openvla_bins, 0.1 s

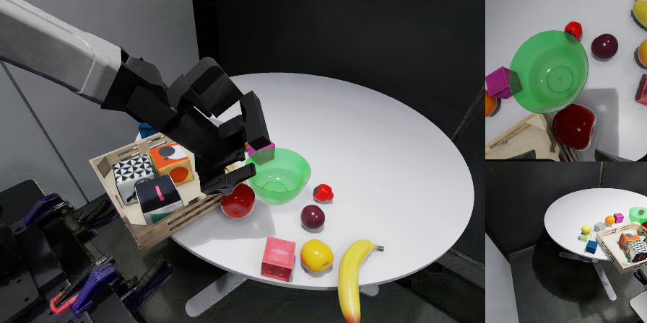R -37 29 518, 51 40 77, 15 84 -53, 70. Camera 484, 0 -76 -65

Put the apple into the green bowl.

129 131 130 127 126 130 243
